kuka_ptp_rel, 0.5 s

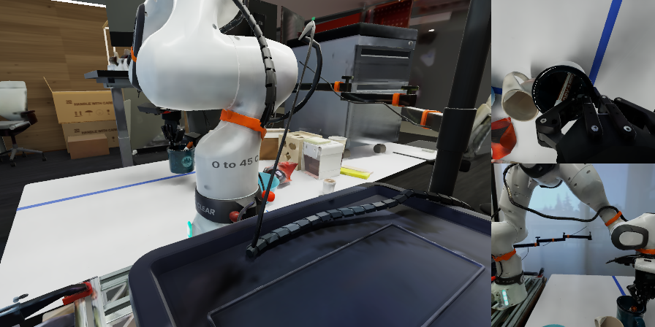R joints -7 23 -3 -117 2 141 66, 588 -103 129, -1 1 -100, 97 22 0, 13. Camera -372 213 376, 79 -54 -31, -56 -83 0

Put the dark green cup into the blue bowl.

PTP_REL {A1 1.06, A2 -4.28, A3 -0.55, A4 0.95, A5 -0.32, A6 -4.99, A7 2.72}
GRIP(0.2)
